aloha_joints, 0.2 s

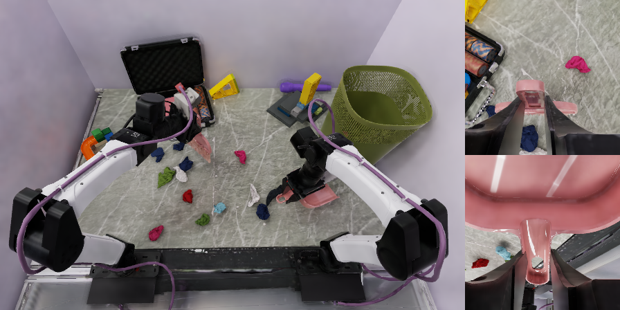R joints 22 76 57 -71 -4 85, 174 -185 121, -2 7 -100, -89 -45 -1, 26. L joints -22 81 59 -6 20 11, 370 96 216, 64 -64 -43, -71 -70 0, 22. Camera -124 7 858, 52 -3 -86, -2 -100 2
[-0.386, 1.416, 1.034, -0.098, 0.355, 0.184, 0.25, 0.376, 1.328, 0.991, -1.234, -0.075, 1.481, 0.30]

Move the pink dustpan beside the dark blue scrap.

[-0.386, 1.416, 1.034, -0.098, 0.355, 0.184, 0.00, 0.388, 1.313, 0.997, -1.262, -0.071, 1.484, 0.00]
